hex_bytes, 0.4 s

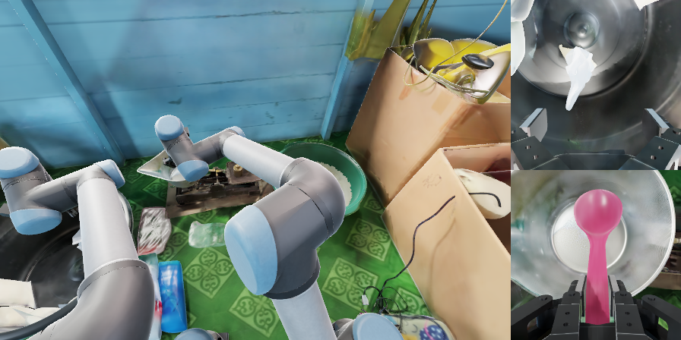R -273 680 621, -12 93 34, 96 2 28, 19. L -625 646 392, -32 94 13, -95 -33 1, 85. Camera 1008, 1 75 66, 100 -1 0

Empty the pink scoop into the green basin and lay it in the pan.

80580C7F57F4801801FFF800800800800800800006
